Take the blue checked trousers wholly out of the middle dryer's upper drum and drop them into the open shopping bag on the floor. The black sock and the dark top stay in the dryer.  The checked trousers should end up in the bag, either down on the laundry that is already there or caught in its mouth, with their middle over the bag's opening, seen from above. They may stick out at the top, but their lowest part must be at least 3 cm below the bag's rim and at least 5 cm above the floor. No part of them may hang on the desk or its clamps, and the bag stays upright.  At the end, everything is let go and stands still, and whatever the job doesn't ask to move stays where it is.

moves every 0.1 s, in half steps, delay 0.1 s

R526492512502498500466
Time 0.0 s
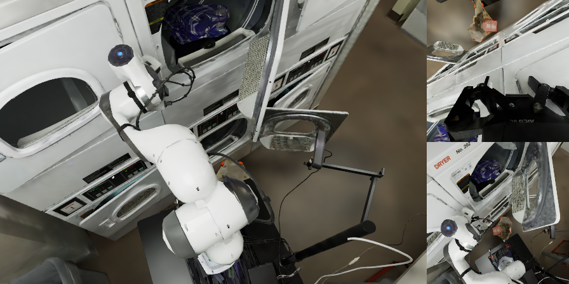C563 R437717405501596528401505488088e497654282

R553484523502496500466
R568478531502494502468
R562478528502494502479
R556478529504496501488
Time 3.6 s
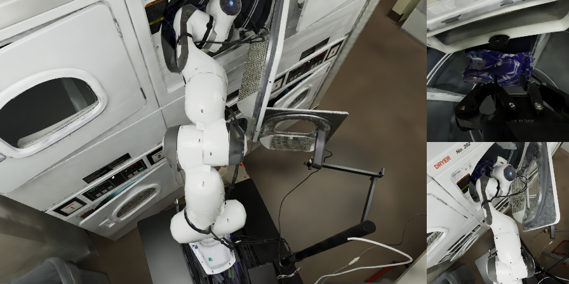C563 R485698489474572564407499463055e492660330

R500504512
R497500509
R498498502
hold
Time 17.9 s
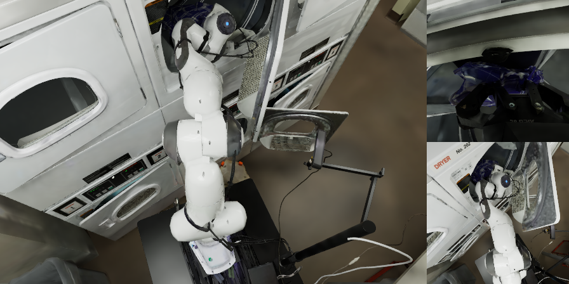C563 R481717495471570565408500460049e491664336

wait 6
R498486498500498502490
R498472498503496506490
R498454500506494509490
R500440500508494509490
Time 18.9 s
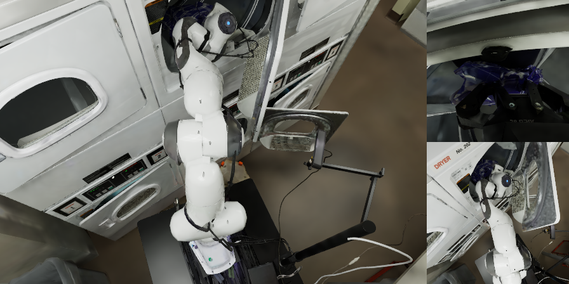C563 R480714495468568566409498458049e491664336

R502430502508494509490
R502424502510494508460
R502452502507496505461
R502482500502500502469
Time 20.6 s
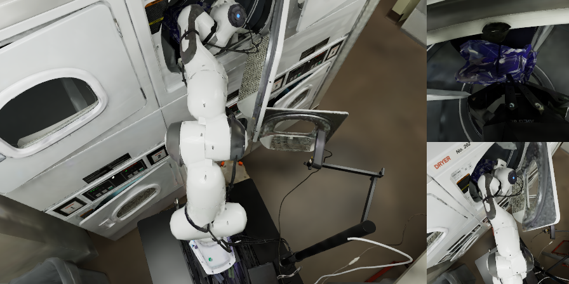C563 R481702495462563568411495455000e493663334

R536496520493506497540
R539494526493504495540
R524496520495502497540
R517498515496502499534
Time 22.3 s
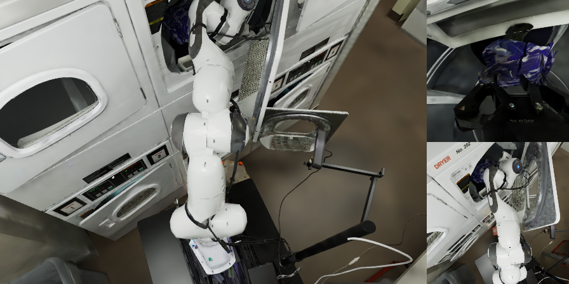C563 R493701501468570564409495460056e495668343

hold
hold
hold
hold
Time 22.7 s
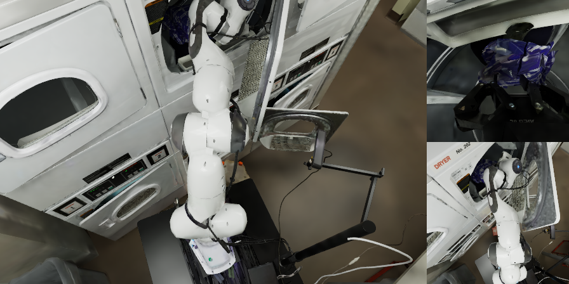C563 R493701502468570564409495460056e494668342

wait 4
R477500482506502501500
R453500463513504502500
R453502462512504500500
R461512462508502499500
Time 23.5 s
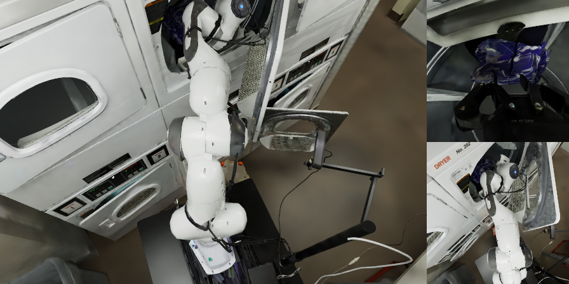C563 R487701498468566568408497461056e493665338

R468522467504502497500
R469516471
R482522481501504496500
R501534494497504494500
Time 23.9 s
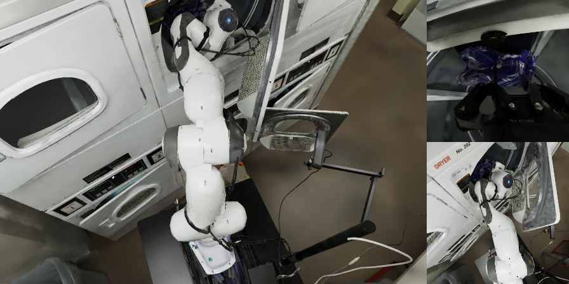C563 R480704492470565570408499461056e492661330

R499540494497502494500
R494526499
R500518500
R500518500
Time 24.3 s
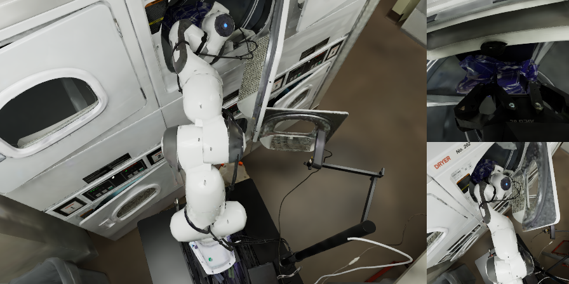C563 R480711491472567569407501462056e491661331

R498516500
R498510500
R498512500498500500500
R498514500
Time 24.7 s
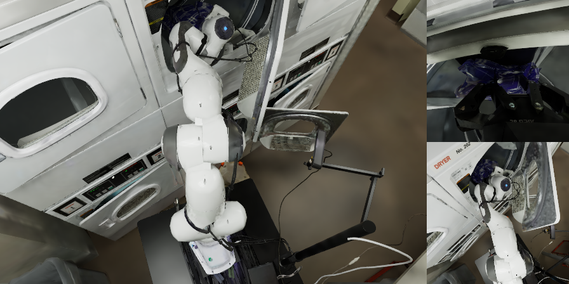C563 R480713492472567569407501462056e491661331

R498514500
R498512500
R498506500
R498506500
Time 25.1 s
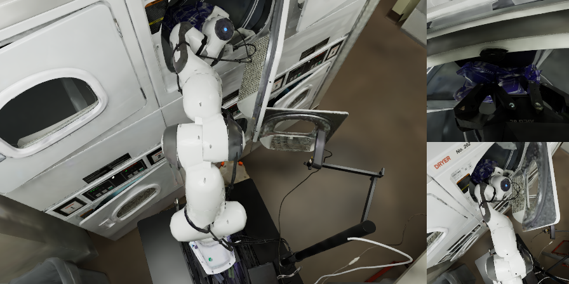C563 R480715492472567569407500463056e491662332

R498504498
R498504498
R498504498
R498504498
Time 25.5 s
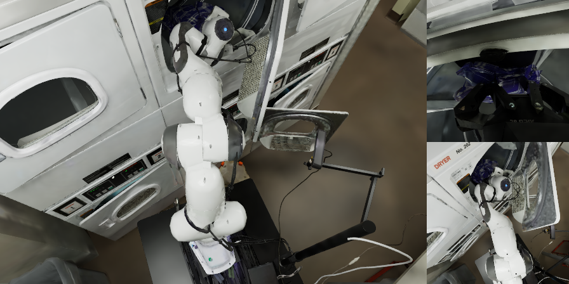C563 R480715492472567569407500463056e491662332

hold
hold
hold
hold
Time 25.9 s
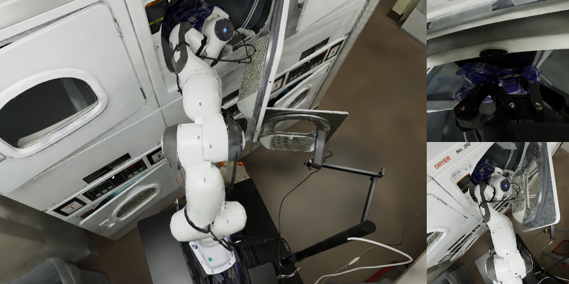C563 R480716492472567569407500463056e491662332

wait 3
R500506500497500496500
R500512500
R498516502
R498520502497500496500
R498518502
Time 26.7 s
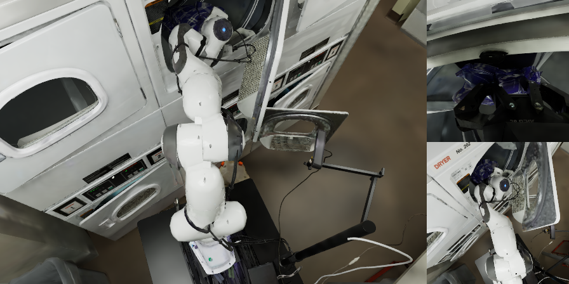C563 R480717492474568568407502462056e491662332

R498514502
R500510502
R500510502
R498510502
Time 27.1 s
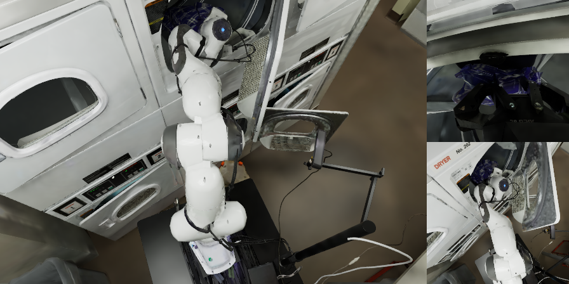C563 R480718492474569568407503462056e491662333

R498510502
R498510502
R498510502
R498510502
R498510502
R498510502
R498510502
R498510502
R498510502
R498512502500500500495
R499516504500500500495
R499514504500500500495
R496512503
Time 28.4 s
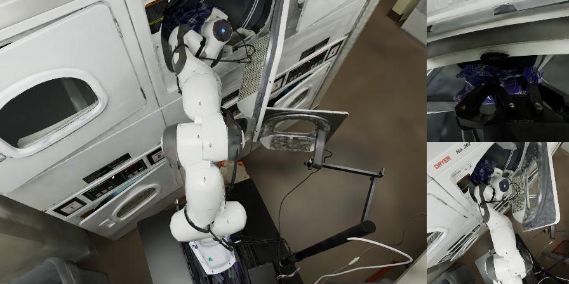C563 R481718492474568568407503463051e491662333

R494508503
R494508503
R494508503
R496506503
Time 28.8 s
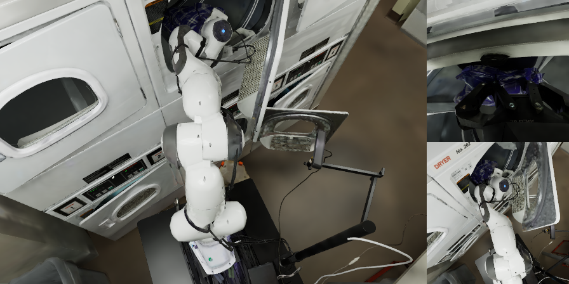C563 R481719492474568568407503463051e491662333

R496506503
R496506503
R496506503
R496506503
R496506503
R496506501
R496506501
R496506501498500500460
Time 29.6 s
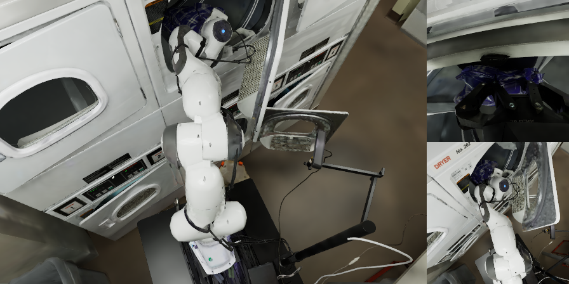C563 R481719492474568568407503463051e491662333

R496506503498500500460
R496506503498500500460
R496504503500500500460
R496504503500500500460
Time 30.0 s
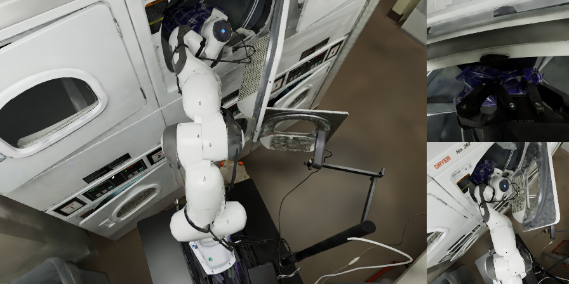C563 R480719492474569568407502463048e491662333

R496504503500500500460
R496504503
R496504503
R496504503
R496504503
R496504503
R496504503
R496504503
R496504503
R498504502
R498504502
R498504502
R498504502
R496504503
R496504503
R498504502
R498504502
R496504503
R496494503
R498484502
R498474502502500502490
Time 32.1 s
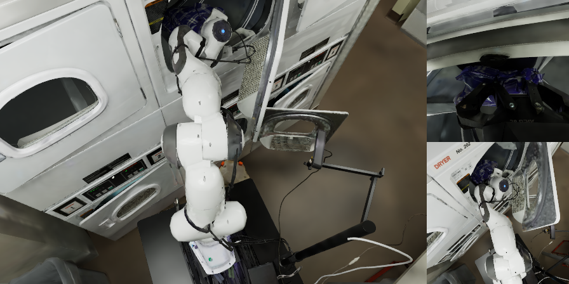C563 R480719492474569568407502462048e491662333

R500464502505500503490
R502460502507502503490
R504458501509500503490
R505472503506500501490
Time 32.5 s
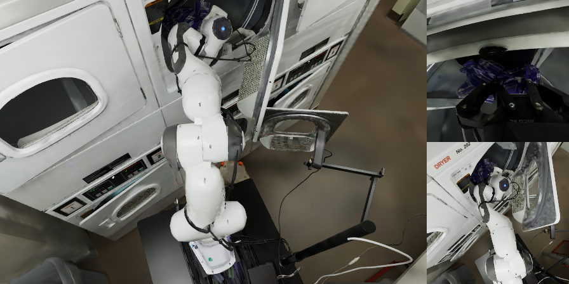C563 R479713492473566570407502462047e491661332

R507486503
R507492503
R505492503
R505492503
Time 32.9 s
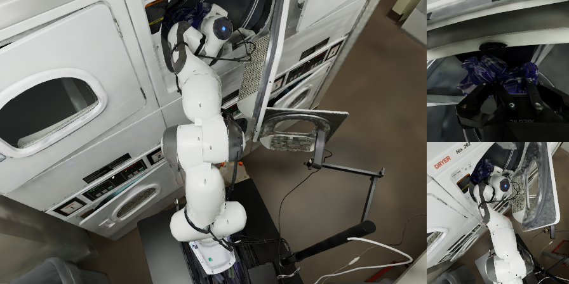C563 R479712492473565571408503462047e491661331

R505492503
R504492501
R502496502
hold
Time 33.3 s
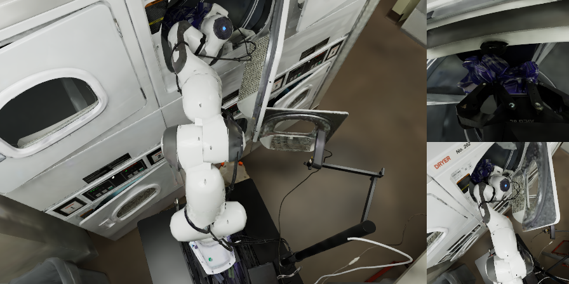C563 R480711492473565571407503462047e491661331

hold
hold
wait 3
R500482500501496506490
R500462500502492512490
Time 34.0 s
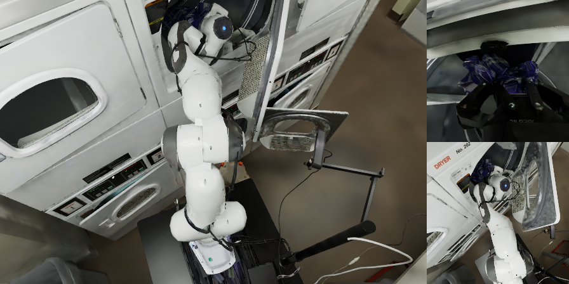C563 R480711492473565571407502462047e491661331

R500444498505488515490
R500442498504488513490
R500436502506492511490
R505428505509494507490
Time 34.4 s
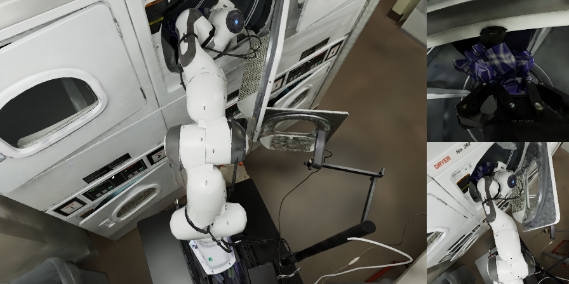C563 R481700492462560571410495456047e493661330

R514422508513498502490
R519420507512500500490
R520420509512502500490
R517420507512502498490
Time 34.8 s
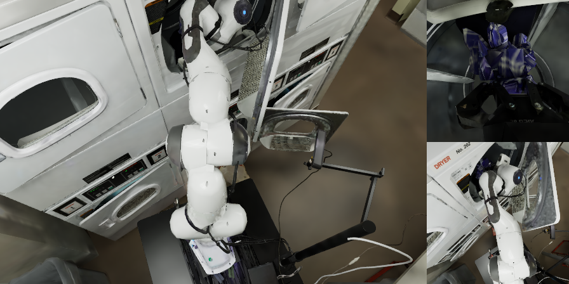C563 R485681494461553576410498456047e494660330

R507454505506502499490
R500486500
R498506500
hold
